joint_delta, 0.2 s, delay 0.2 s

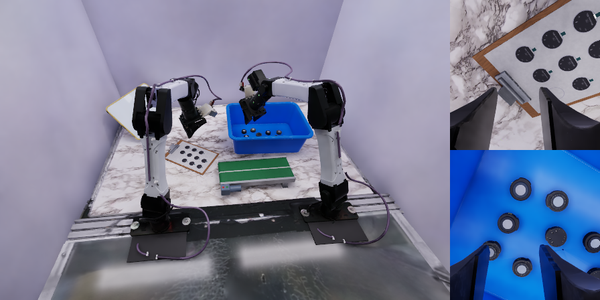R joints 26 118 102 -38 0 -2, 457 -82 116, 51 26 -82, 46 -89 1, 47. L joints -15 113 96 -59 6 52, 402 211 99, 19 -16 -97, -92 -38 -12, 40. Camera -386 112 710, 73 -6 -68, -8 -100 0

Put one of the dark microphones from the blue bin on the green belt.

R510535465561513529499 L488600595388453657501
